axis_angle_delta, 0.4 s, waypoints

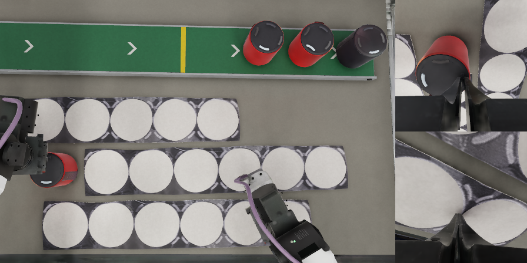R 167 -215 16, 14 5 -99, 45 -89 2, 0. L 320 307 118, 0 34 -94, 100 2 0, 5. Camera 303 -12 878, 10 -3 -99, 1 -100 3

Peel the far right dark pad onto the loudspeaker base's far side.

right position: -0.1 0.3 -0.8; rotation: 0.97 0.00 0.23 0.8
left position: -0.1 0.0 0.2; rotation: -0.04 0.89 -0.46 0.5; gripper: 1.5
